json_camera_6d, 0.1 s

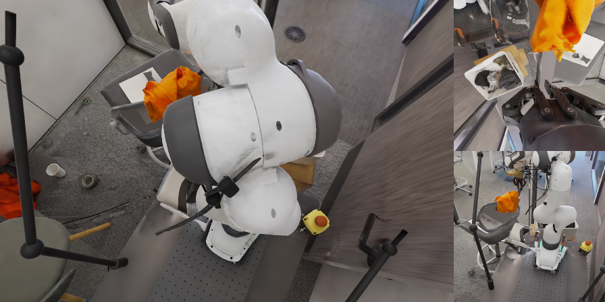R -60 -319 826, 2 35 93, -81 -54 23, 22. Camera 1165, 0 -36 -93
{"arm": {"position": [-0.060, -0.319, 0.826], "rotation": [-0.589, 0.760, -0.274, -0.808, -0.545, 0.226], "gripper": 0.022}}

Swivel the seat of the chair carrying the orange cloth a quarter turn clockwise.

{"arm": {"position": [-0.089, -0.270, 0.806], "rotation": [-0.720, 0.649, -0.248, -0.694, -0.671, 0.261], "gripper": 0.000}}
